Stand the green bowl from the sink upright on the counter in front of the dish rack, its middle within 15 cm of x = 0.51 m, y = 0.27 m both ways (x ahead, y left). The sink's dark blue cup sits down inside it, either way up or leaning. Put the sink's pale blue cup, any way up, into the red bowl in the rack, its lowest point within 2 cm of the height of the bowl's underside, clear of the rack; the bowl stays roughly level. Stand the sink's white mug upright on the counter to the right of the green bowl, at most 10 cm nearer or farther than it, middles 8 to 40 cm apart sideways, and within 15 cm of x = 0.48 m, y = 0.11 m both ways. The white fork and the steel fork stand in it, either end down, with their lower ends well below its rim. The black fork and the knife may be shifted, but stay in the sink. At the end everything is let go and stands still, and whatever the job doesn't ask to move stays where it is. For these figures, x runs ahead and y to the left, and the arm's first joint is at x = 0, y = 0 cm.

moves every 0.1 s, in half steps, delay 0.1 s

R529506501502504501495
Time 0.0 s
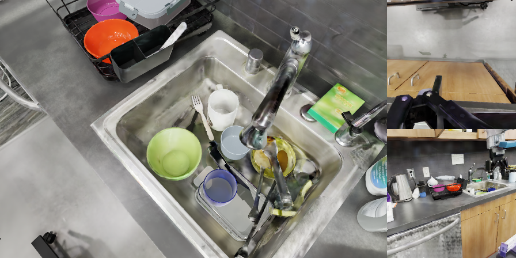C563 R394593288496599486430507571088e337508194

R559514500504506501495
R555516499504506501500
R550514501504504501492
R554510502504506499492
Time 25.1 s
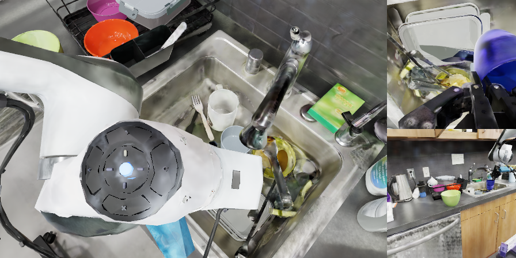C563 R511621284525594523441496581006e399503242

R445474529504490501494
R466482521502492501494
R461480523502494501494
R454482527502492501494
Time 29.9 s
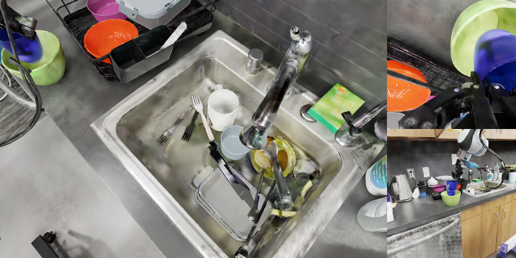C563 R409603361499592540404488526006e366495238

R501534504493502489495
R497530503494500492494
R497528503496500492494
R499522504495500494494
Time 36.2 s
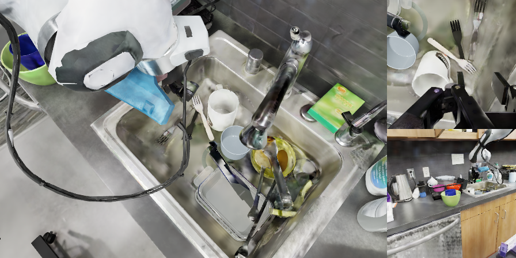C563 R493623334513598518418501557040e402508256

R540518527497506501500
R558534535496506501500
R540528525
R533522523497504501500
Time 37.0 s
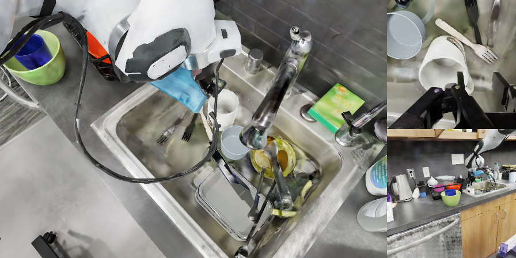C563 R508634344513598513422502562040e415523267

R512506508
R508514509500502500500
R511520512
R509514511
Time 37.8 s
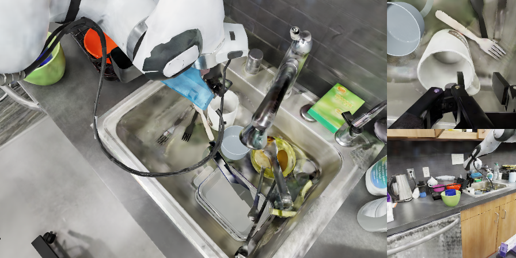C563 R512639347513598512424502565040e419530271

R505504504
hold
hold
hold
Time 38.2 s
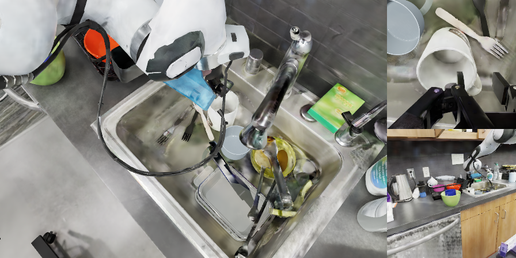C563 R513640348513598512424502565040e419532272

hold
R501516503
R503532505
R506546506
R510544509
R508538509
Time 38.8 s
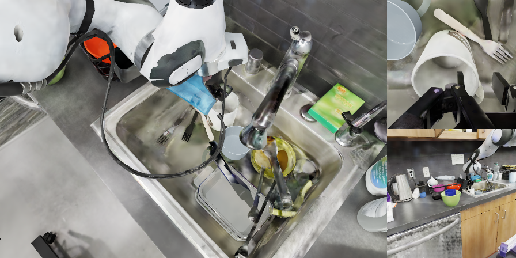C563 R514647349513598511424503565040e421536273

R506536508
R503522505500502500460
R503506503500502500460
R501494503500500500463
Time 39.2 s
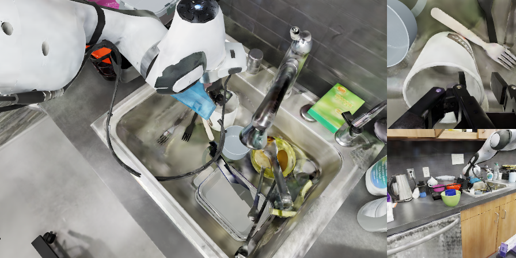C563 R515653350513598511424503565032e423540275

R500498500500500500473
R498500499500500500484
R498500499500500500492
R498500499500500500492
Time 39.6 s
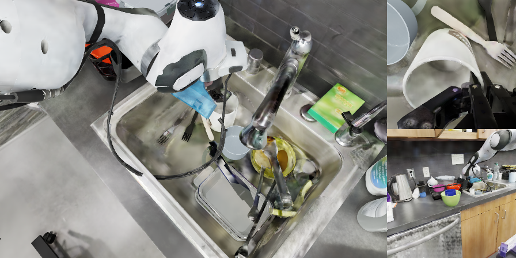C563 R515653350513598511424503565008e423540275

R498500499500500500492
hold
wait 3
R500468500
R500436500
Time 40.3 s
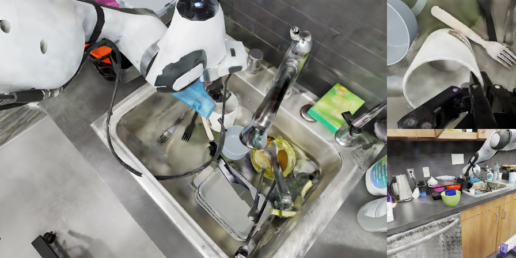C563 R515652350513599511424503565008e422539274

R502414501
R501418498
R502462501
R502490501
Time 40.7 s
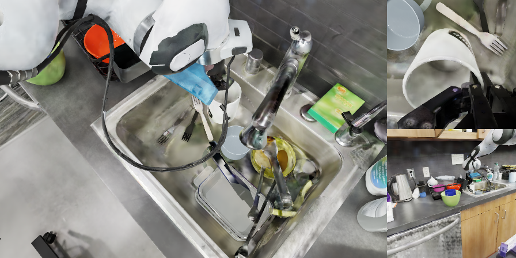C563 R514638350513599511424503565008e420533272

R504502501
R505498504
R505494504
R505494504
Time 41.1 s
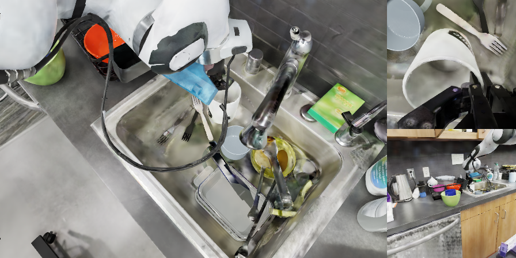C563 R514638349513599511424503565008e419533272

R504496501
hold
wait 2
R483474486
R467450473
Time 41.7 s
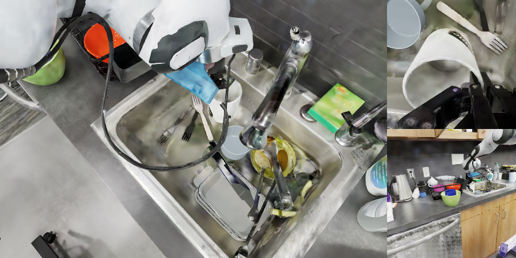C563 R515637350513599511424503565008e419531271

R450442459
R444456457
R446474460
R464484476
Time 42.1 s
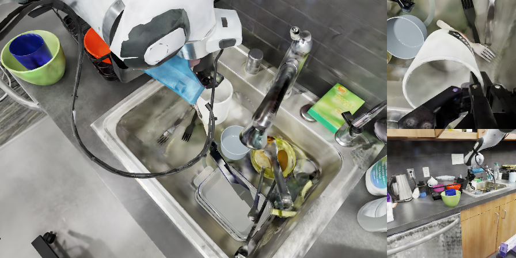C563 R506628342513599511424503565008e412520266

R460478475
R450480472
R437476461
R456478473
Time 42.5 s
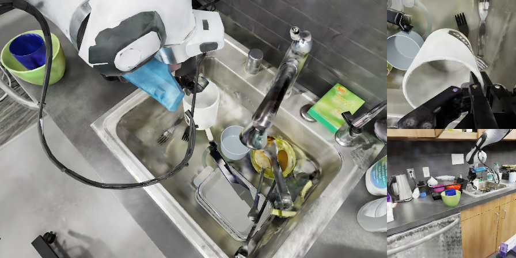C563 R497624337513599511424503565008e405512261

R460482475
R452486474
R434478464
R452480474
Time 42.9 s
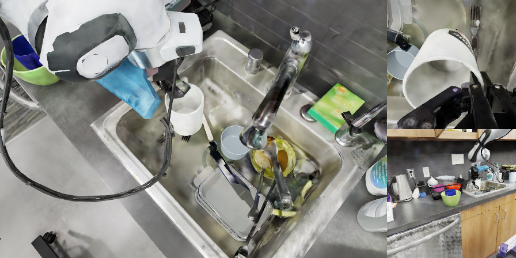C563 R487620331513599511424503565008e398506255

R457486476
R451490476
R433480468
R450478478
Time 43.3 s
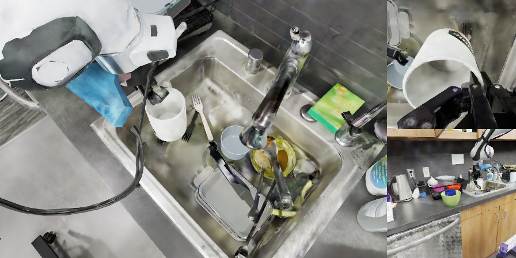C563 R477617326513599511424503565008e390501249

R456486480
R447492481
R428484475
R449482482
